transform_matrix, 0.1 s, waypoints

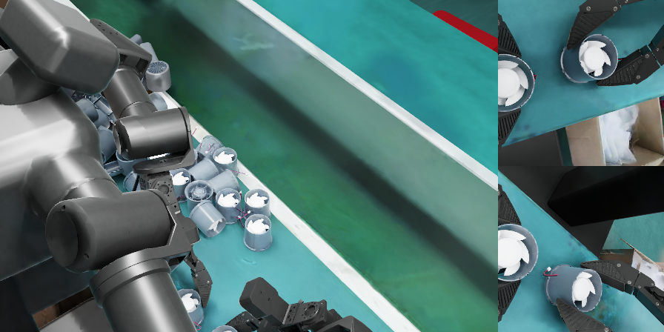R 160 -231 34, -38 60 -71, 84 54 0, 54. L 151 -128 37, -9 -49 -87, -98 20 -1, 54. Camera -176 -736 1137, 42 54 -72, 79 -61 0
right matrix: -0.379 0.844 -0.381 0.160 0.596 0.537 0.597 -0.231 0.708 -0.001 -0.706 0.034; gripper: 0.054
left matrix: -0.176 -0.980 -0.092 0.151 -0.852 0.198 -0.485 -0.128 0.494 -0.007 -0.870 0.037; gripper: 0.054

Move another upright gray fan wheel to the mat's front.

right matrix: -0.373 0.848 -0.377 0.160 0.598 0.530 0.601 -0.231 0.709 -0.001 -0.705 0.034; gripper: 0.040
left matrix: -0.172 -0.980 -0.095 0.150 -0.851 0.197 -0.487 -0.125 0.496 -0.002 -0.868 0.035; gripper: 0.040
